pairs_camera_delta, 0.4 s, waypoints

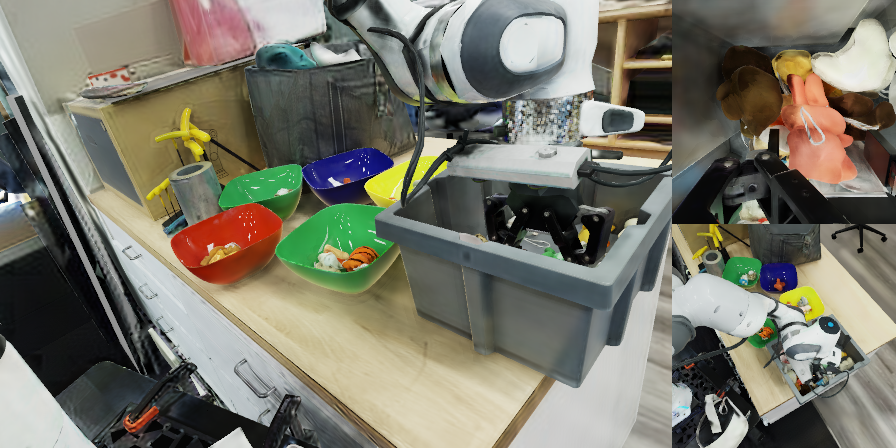R 253 66 518, 13 94 32, -61 -18 77, 64. Camera 425, -21 -86 -46

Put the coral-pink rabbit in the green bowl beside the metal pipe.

position x=+5 y=+2 z=+3 rotation rx=+0.1 ry=-0.2 rz=-0.1
